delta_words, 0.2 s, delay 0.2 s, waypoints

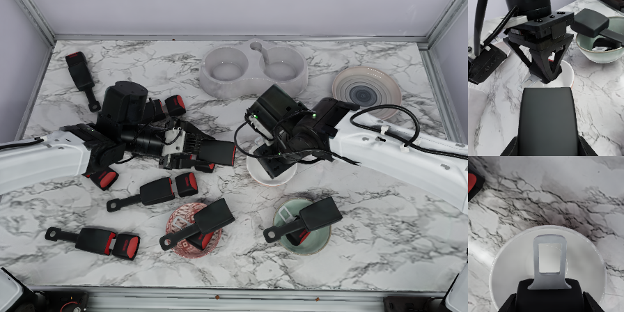R 79 631 307, -16 95 28, 80 -3 60, 52. L -64 588 302, 91 41 1, -15 36 -92, 48. Camera 720, -1 90 44, 100 1 0

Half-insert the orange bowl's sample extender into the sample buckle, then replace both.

R right 2 up 38 near 19 tipaway 9 ccw 32 tipright 18 close 41 L right 0 tipaway 0 close 43
